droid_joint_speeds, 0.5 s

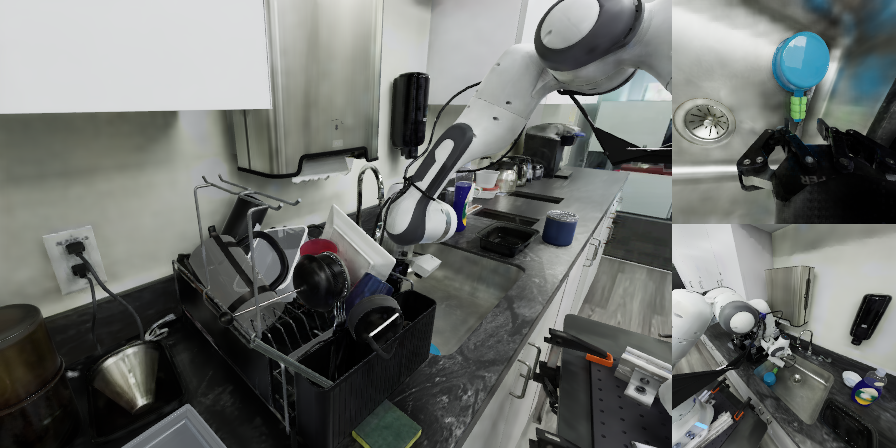R joints -32 48 19 -115 -2 155 -22, 552 -72 -54, -2 25 -97, -7 97 25, 53. Camera 257 565 464, 54 -77 -35, -82 -57 0

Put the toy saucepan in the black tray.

[0.07, 0.17, -0.05, 0.05, 0.02, 0.14, 0.09, 0.40]
